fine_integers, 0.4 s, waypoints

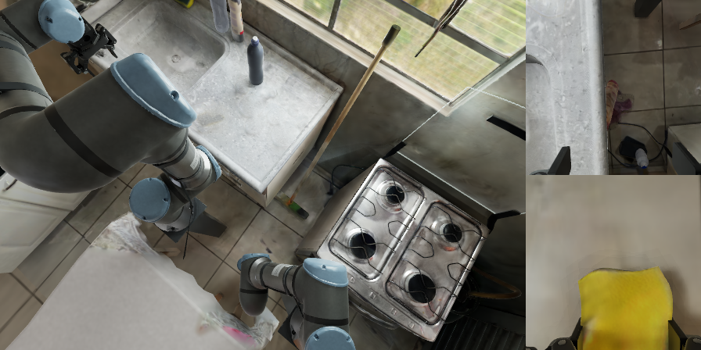R -44 -63 36, 0 -21 -98, -100 -4 0, 68. L 220 705 1143, 1 2 -100, -100 3 -1, 88. Camera 91 -25 1821, 22 17 -96, 61 -79 0
-4419,-6315,3626,21479,-20654,2293,6773,21979,70542,114272,-21774,22333,156,8760

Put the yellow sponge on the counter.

-1179,-5545,16035,16529,-22190,3977,2792,21968,70518,114264,-21759,22330,180,8760
